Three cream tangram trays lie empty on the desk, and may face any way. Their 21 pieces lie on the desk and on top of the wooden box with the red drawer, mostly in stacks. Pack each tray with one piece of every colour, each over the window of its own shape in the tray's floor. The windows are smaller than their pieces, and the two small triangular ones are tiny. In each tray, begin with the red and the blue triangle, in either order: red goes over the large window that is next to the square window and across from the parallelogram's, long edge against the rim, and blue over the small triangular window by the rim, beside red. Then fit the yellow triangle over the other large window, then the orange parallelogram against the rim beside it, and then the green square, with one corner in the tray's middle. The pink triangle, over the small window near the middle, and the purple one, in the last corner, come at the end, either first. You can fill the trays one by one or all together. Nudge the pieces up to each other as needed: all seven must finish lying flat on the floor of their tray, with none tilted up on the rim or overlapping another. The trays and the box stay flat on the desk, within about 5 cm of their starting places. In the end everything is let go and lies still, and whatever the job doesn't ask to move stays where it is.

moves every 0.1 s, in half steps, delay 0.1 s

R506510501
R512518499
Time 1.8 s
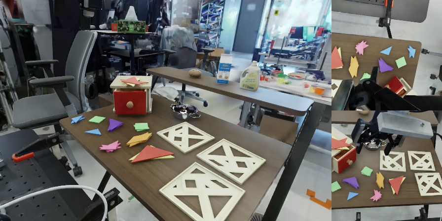C524 R450504362476596511421474556088e396396268

R528540497498504499500
R543560497497508497500
R564590493493516495500
R578612493491524492500
R590630489487528490500
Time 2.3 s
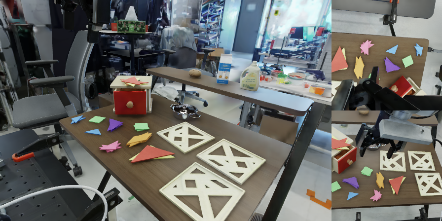C524 R455512362477597511424475560088e400397273

R594640489485530489500
R596644490485532489500
R599644493485532489500
R602642497487532490500
R607640501488532488500
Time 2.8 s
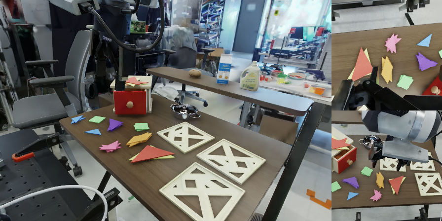C524 R470538358485599507436485575088e413401288

R608640502488534488500
R608640504488534488500
R596630505490534489500
R586620507490532487500
R568600508492528488500
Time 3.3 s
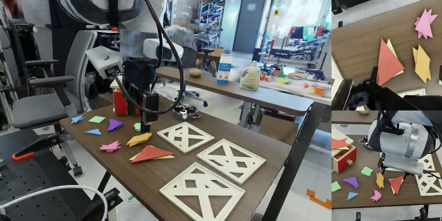C524 R486563356493600503452494588088e428412304

R552582510492524488500
R536556513495518491500
R524536515497514492500
R518516514498508495500
R517504512498506495500
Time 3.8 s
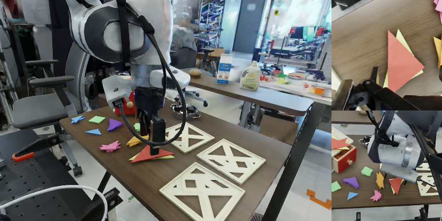C524 R492576356498600500464499593088e435421313

R515500511
R514498508
R512500507
R510500507
R508502506
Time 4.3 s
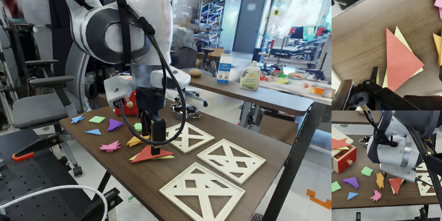C524 R493576357499600500465500594088e435422314

R505502504
R504502502
hold
hold
hold
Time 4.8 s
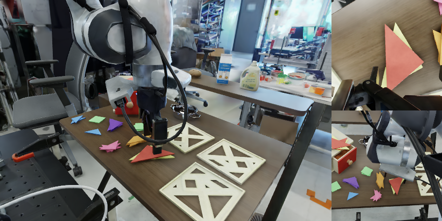C524 R494576357500600499466501594088e435423315

hold
hold
R496504498502498501482
R495510498502498501482
R493512495502498501485
R492516494502498501495
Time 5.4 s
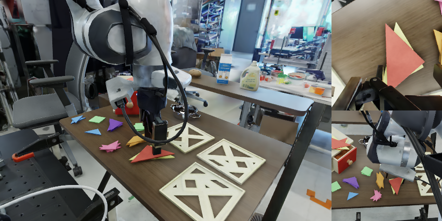C524 R494577357500600499466501594073e435423315

R488518493
R489516495
R488512497
R490508498
R492504499
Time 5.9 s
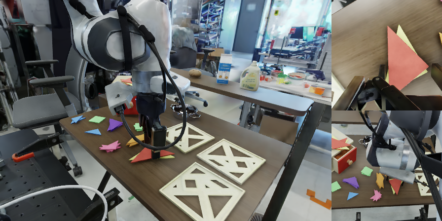C524 R494580356501600499465502594070e436424316

R492500499
R491500500
R491500500
R492500499
R493498495
R496498494
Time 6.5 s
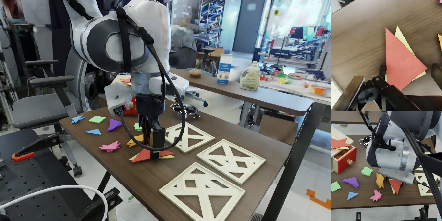C524 R493580357500600499465501594070e436425316

R497496497
R496496498
R497494501
R497494501
R497494501
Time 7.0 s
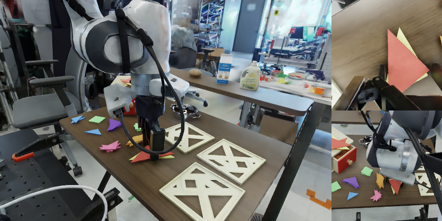C524 R493580356500600500465500594070e437425316

R498494499
R498496499
hold
hold
hold
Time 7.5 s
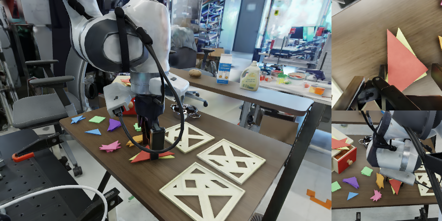C524 R493580356500600500465500594070e436424315

hold
hold
R500500500499498502460
R500500500499498502460
R500500500499498502460
R500500500499500502460
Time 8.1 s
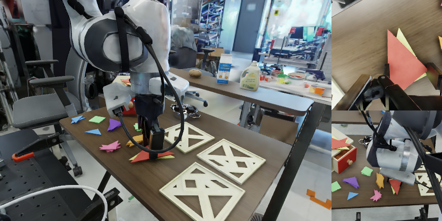C524 R493580356500600500464500593058e436424315

R500502500499500502460
R500502500499500502460
hold
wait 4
R502490501
R502478501
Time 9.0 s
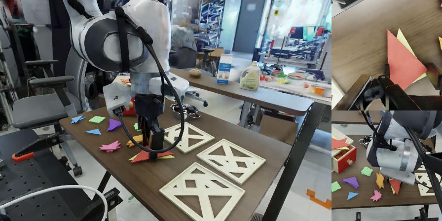C524 R493580356499600500464500593058e436424315

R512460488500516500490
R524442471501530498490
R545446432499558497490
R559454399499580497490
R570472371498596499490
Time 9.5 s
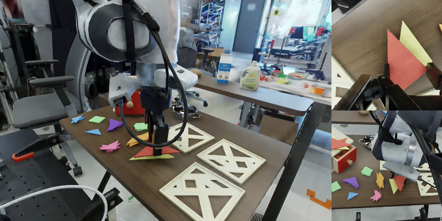C524 R497574352499600501480499598058e435421312

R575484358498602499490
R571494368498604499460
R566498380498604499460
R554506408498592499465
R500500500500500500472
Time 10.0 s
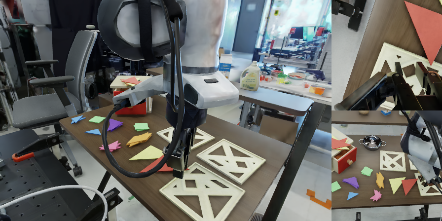C524 R511571327498600501541500591023e438419307

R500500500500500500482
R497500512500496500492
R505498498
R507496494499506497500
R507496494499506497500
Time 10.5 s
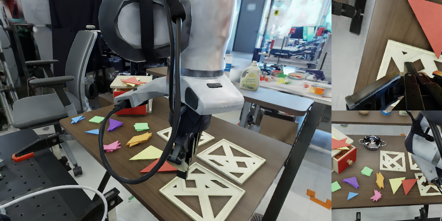C524 R511571326497600502544500590000e439419306

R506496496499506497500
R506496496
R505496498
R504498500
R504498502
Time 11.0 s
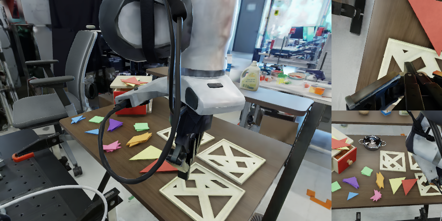C524 R512571325497600502547500588000e439419306

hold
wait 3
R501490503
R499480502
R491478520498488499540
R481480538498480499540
